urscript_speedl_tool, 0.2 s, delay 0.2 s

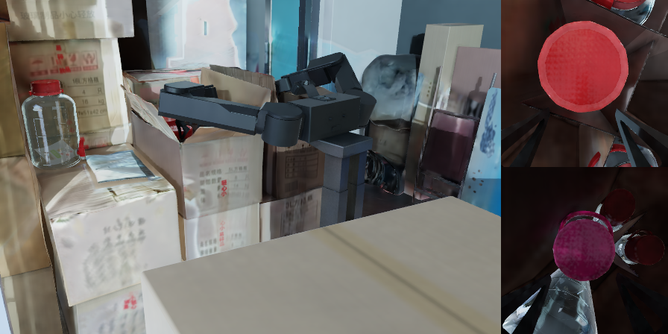R 61 519 2120, -36 93 8, 23 0 97, 99. L -247 497 1762, -29 93 24, 62 -1 78, 100. Camera 1343, 0 34 94, 100 0 0

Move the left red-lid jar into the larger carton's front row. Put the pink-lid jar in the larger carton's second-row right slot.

speedl(in_tool([-0.034, 0.001, 0.095, 0.00, 0.00, 0.00]), a=5) # right
rq_move(2) # right
speedl(in_tool([0.032, -0.003, 0.014, 0.04, -0.01, -0.05]), a=5) # left
rq_move(0) # left
